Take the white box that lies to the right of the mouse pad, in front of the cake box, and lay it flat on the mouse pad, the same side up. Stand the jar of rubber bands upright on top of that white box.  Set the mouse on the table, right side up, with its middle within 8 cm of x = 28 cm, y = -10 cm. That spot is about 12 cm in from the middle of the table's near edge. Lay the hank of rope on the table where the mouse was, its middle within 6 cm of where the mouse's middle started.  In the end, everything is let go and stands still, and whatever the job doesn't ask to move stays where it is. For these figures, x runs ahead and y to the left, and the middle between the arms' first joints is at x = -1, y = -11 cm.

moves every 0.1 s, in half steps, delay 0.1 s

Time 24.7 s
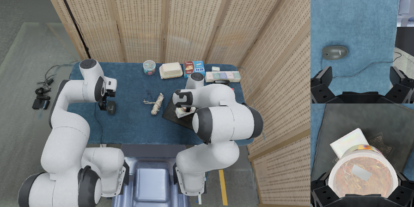C563 R558777388500600500486500401081e560638301 L433731369501600498501498400085e434645252

hold
hold
R501500502500500500514
hold
R501488502
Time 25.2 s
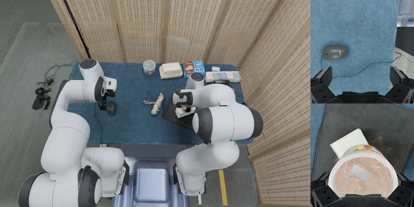C563 R558777389500600500486500401084e560637300 L433731369501600498501498400085e434645252

R500476500
R501454497
R503444496
R520436487
R536436478
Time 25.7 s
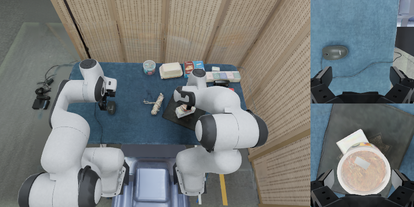C563 R559766389500600500486500401085e562637290 L433731369501600498501498400085e434645252

R554432470
R559432467
R563434465
R563436465
R561434466
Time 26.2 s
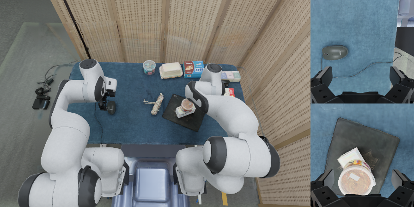C563 R575748381500600500486500401085e565639272 L433731369501600498501498400085e434645252

R561434466
R534462479
R508490493
R492510502
R497504502
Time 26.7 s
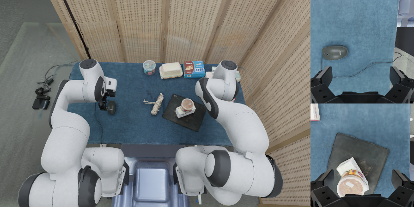C563 R582740377500600500487500401085e566641263 L433731369501600498501498400085e434645252

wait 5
L499502503e501498502
L498506505500492500500e500496509
L496512514500484500500e501492518
L496520521500480500500e502488529
L495526528500474500500e500484537
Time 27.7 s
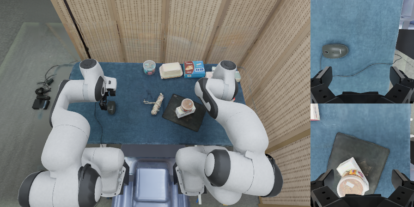C563 R582740377500600500486500401085e566641263 L432733371501600498511498401085e434644255

L494528531501466502500e501482543
L493532533501462502500e500482550
L491538537499460503500e501482555
L489544538499456503500e501482564
L488548541501452502500e500484566
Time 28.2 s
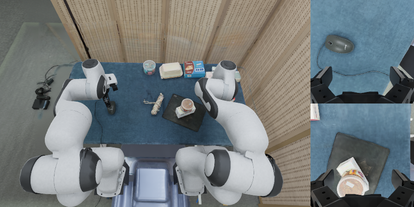C563 R582740377500600500486500401085e565641263 L430742380500600499547499412085e434640267

L489550538501450502500e499486564
L488554536501450502500e499490569
L490558535501450502500e497492573
L489560534501450502500e497494573
L487558530500450500500e496498571
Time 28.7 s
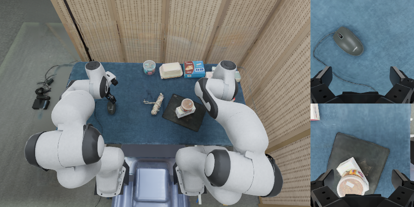C563 R582740377500600500486500401085e565641263 L428757388500600500583500444085e434637285

L486558528500450500500e496502571
L489558525501452502500e496504566
L494556522501454502500e494506563
L493552520501458502500e494508558
L491548517500462500500e493510554
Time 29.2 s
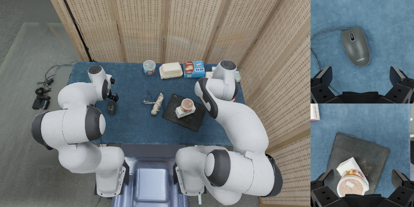C563 R582740377500600500486500401085e565641263 L425772394500600500599500487085e432638301

L491544512500468500500e494510547
L493536508500472500500e496510539
L495528507500476500500e496508530
L498520505500484500500e496506523
L498514505500492500500e499504514
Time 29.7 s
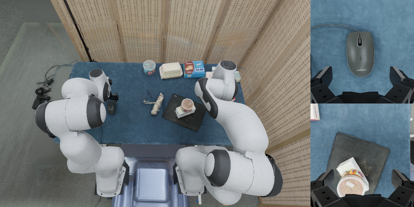C563 R582740377500600500486500401085e565641263 L423781396500600500599500511085e431640310

L499506503e498502505
hold
hold
hold
hold
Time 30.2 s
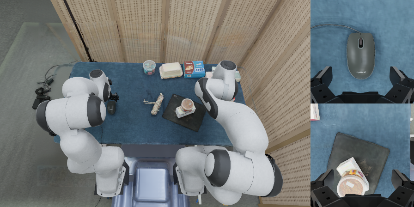C563 R582740377500600500486500401085e565641263 L423782396500600500599500512085e431641313

L500528500
L499554498500498500500
L499568498
L498556501
L499524503
L499520503
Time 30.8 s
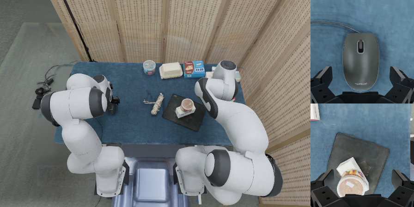C563 R582740377500600500486500401085e565641263 L423794396500600500599500513085e430644322

L498526501
L500526500
L498520501501500502491
L498514501501500502491
L498512501500500500494
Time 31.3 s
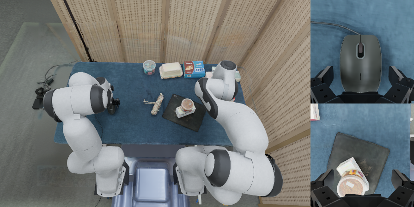C563 R582740377500600500486500401085e565641263 L423799396500600500599500513076e429647327

L500508500500500500460
L499498503500500500460
L500498500500500500460
L499498498500500500460
L499494498500500500460
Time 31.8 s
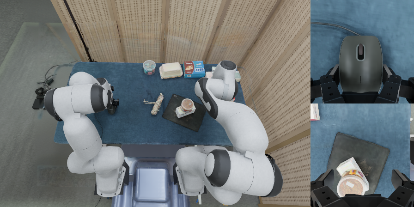C563 R582740377500600500486500401085e565641263 L423800396500600500599500513058e429647327

L499488498500500500460
L499478498500500500460
L499474498
L499484498
L501496497
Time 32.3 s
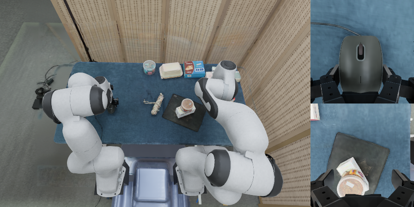C563 R582740377500600500486500401085e565641263 L423796396500600500599500513058e430645324

hold
hold
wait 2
L518482492
L536464482
L555464472
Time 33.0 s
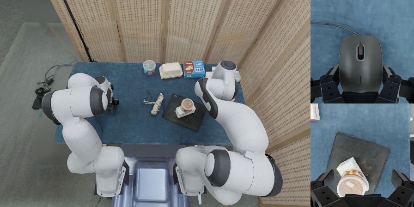C563 R582740377500600500486500401085e565641263 L426793395500600500599500513058e431644322

L559480467
L561500466
L561500470
L561496470
L560498469
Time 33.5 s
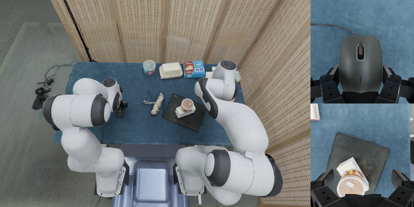C563 R582740377500600500486500401085e565641263 L443791386500600500599500513058e435641313

L559498467
L560498469
L559498470
L560498469
L560498469
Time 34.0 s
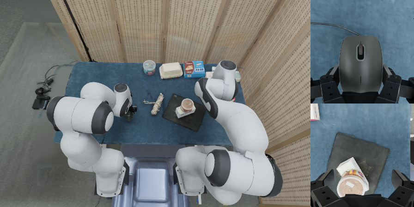C563 R582740377500600500486500401085e565641263 L459791378500600500599500513058e439640309

L561498470
L560498469
L560498469
L560498469
L561498470
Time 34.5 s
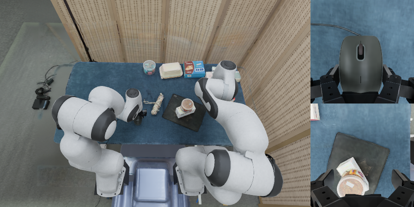C563 R582740377500600500486500401085e565641263 L476791370500600500599500513058e443639307

L560502469
L560504471
L535504485
L528508489
L527512487
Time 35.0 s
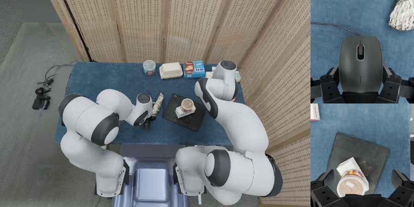C563 R582740377500600500486500401085e565641263 L488791364500600500599500513058e446640307

L538516481
L525510491
L509512500
L504516500
L508520498
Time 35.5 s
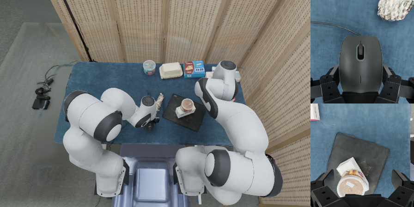C563 R582740377500600500486500401085e565641263 L493795361500600500599500513058e448641311

L509516500
L507512501
L506512499
L506514499
L506512499
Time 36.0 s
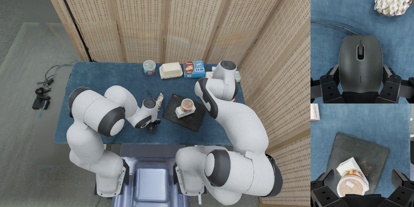C563 R582740377500600500486500401085e565641263 L495799360500600500599500513058e450643315

L503506501
hold
hold
hold
hold
L500500500500500500527
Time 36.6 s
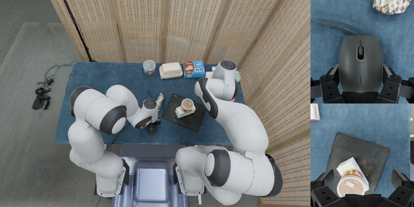C563 R582740377500600500486500401085e565641263 L496800360500600500599500513058e451644316

L500500500500500500527
L500482500500500500527
L500466500500500500520
L499438503500500500511
L500424504
